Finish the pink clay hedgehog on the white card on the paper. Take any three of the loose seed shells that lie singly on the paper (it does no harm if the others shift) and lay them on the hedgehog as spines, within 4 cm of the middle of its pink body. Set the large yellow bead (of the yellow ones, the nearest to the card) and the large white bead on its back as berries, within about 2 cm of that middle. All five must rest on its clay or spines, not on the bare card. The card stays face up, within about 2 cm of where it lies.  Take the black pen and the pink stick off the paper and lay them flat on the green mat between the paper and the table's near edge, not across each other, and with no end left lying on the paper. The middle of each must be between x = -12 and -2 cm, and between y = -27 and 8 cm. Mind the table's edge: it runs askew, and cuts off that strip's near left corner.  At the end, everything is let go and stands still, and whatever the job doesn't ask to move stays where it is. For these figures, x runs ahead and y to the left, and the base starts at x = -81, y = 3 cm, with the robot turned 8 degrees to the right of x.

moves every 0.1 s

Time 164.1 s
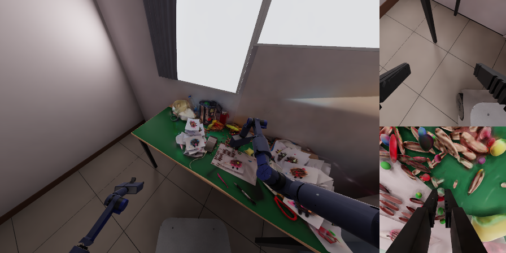C543 R591685375500600500597500523008e574607289 L392723329502583556600500497083e384647202 E500543

R500500500500500500495
R500491500500500500507
R500482500
R496473489500492500500
R491467478500484500500
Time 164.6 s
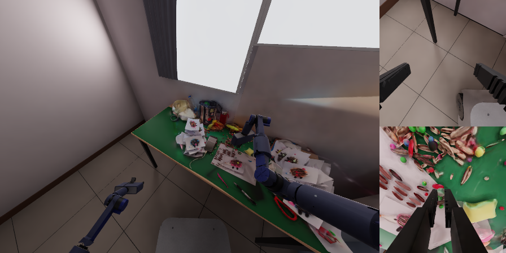C543 R591676372500600500595500531008e571607288 L392723329502583556600500497083e384647202 E500543

R492482484500490501500
R497496495
hold
hold
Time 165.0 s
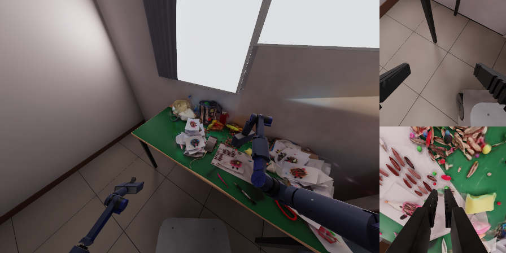C543 R589673369500600500593500537008e568610285 L392723329502583556600500497083e384647202 E500543

hold
R501498502e502501500
R503494507503498499500e508505499
R507489512506494498500e517511497
R507485513507490498500e526515496
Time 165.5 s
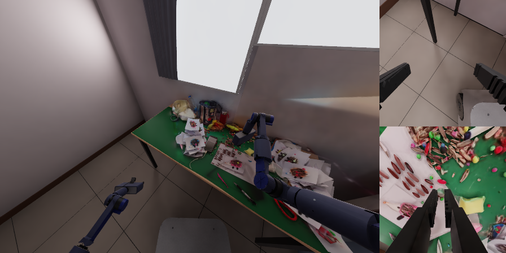C543 R590671372501600504592497540008e571612285 L392723329502583556600500497083e384647202 E500543

R505484511508487498500e533518495
R500486507507483497500e539520492
R494492498505480497500e545519491
R488500487503477497500e548519488
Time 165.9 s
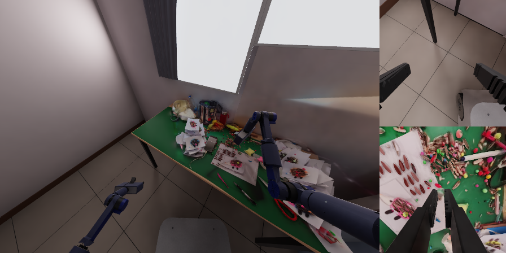C543 R589665374501599515576489564008e589620280 L392723329502583556600500497083e384647202 E500543

R484509475500475497500e549517485
R483517463496474497500e548513485
R485523453493475497500e546510484
R489525449492477497500e542507484
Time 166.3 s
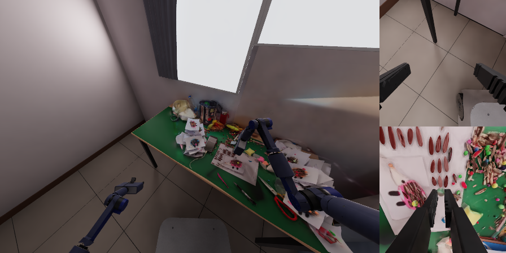C543 R581672358500600509547492588008e608625274 L392723329502583556600500497083e384647202 E500544

R494524450491481498500e535505486
R497519459492486499500e526503489
R499512475495492499500e516501493
R500505490498497500500e506501497
